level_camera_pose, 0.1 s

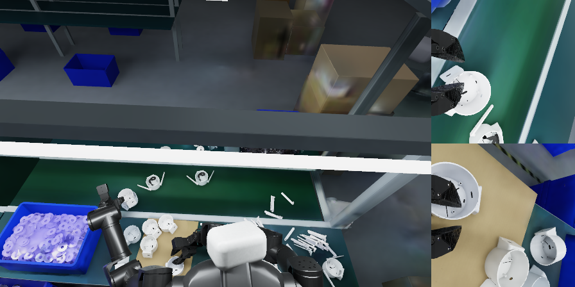R -198 1323 278, -62 75 -21, -30 2 95, 29. L -551 1239 572, -21 76 62, 93 -4 36, 32. Camera 1383, 2 77 63, 100 -2 0
R450831320438575479470502595029 L362810393479576562593496536032

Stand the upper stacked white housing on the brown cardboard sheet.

R453825321437575479470502595032 L361815397480576562594496535032
